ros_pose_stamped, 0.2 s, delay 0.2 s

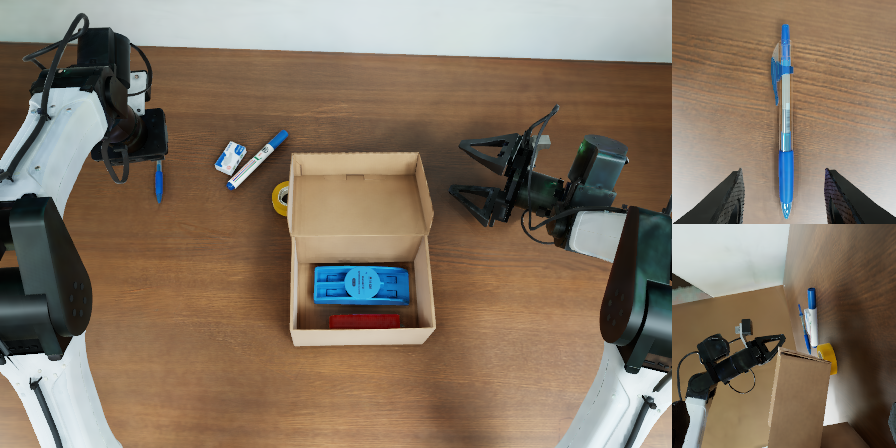R 473 -187 90, 40 91 -13, -21 -5 -98, 98. L 497 298 75, 29 5 -96, 17 -99 0, 38. Camera 58 6 811, 40 -1 -91, 3 -100 2
right_pose: {position: {x: 0.4731, y: -0.1865, z: 0.0901}, orientation: {x: -0.722, y: 0.216, z: -0.081, w: 0.653}}
right_gripper: {position: 0.0979}
left_pose: {position: {x: 0.4973, y: 0.2984, z: 0.0755}, orientation: {x: -0.985, y: -0.084, z: -0.147, w: 0.013}}
left_gripper: {position: 0.0379}

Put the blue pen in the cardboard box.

right_pose: {position: {x: 0.4732, y: -0.1865, z: 0.0903}, orientation: {x: -0.722, y: 0.215, z: -0.081, w: 0.653}}
right_gripper: {position: 0.0982}
left_pose: {position: {x: 0.5049, y: 0.3004, z: 0.0326}, orientation: {x: -0.986, y: -0.085, z: -0.141, w: 0.011}}
left_gripper: {position: 0.0391}
